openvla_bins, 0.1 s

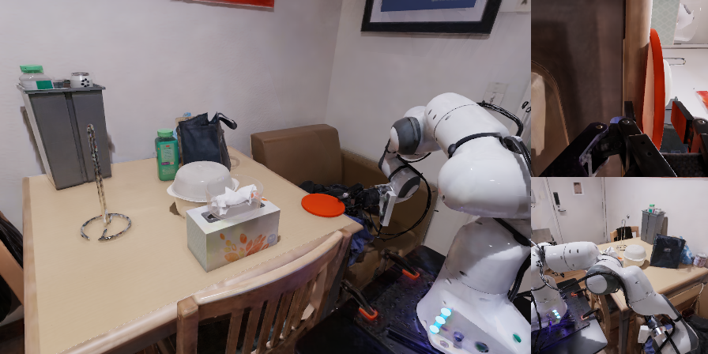R 278 99 1121, -91 13 -40, 6 -91 -42, 40. Camera 545, 7 -90 -42

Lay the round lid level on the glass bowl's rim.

128 128 128 128 128 128 116
